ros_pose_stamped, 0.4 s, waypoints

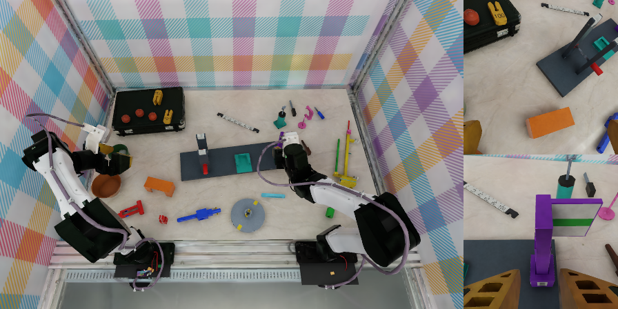R 345 -180 117, 87 11 -49, 14 -99 2, 28. L 258 357 240, 55 -54 -64, -50 -82 26, 93. Camera -163 1 960, 50 1 -87, -1 -100 -1
right_pose: {position: {x: 0.3454, y: -0.1798, z: 0.1168}, orientation: {x: -0.860, y: -0.064, z: -0.505, w: 0.026}}
right_gripper: {position: 0.0283}
left_pose: {position: {x: 0.2578, y: 0.3572, z: 0.2395}, orientation: {x: 0.885, y: -0.194, z: 0.359, w: 0.225}}
left_gripper: {position: 0.0930}

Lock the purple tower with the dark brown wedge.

right_pose: {position: {x: 0.3390, y: -0.1818, z: 0.1202}, orientation: {x: -0.863, y: -0.057, z: -0.502, w: 0.025}}
right_gripper: {position: 0.0295}
left_pose: {position: {x: 0.2578, y: 0.3572, z: 0.2396}, orientation: {x: 0.884, y: -0.194, z: 0.359, w: 0.226}}
